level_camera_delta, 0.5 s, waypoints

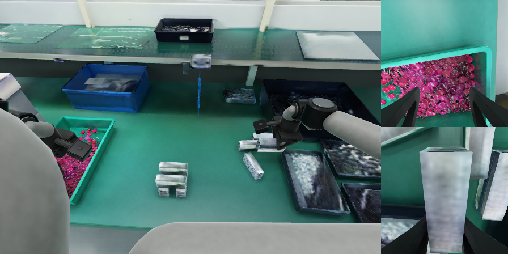R 317 532 433, 0 100 1, 1 -1 100, 32. L -363 467 310, -1 100 -1, -26 -1 -97, 56. Base. Camera 614, 0 72 70, 100 0 0

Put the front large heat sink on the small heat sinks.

R380459463498445500487 L500500500500500500501 B500500500
